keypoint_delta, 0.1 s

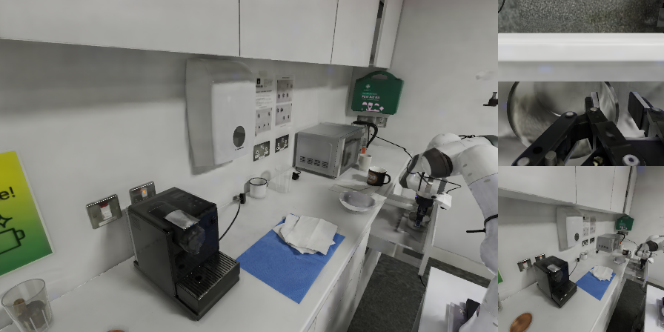R 910 744 1093, 0 100 0, -63 0 -77, 36. Camera 600, 0 36 93, 100 0 0

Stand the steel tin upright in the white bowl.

R499498501497500497503500504
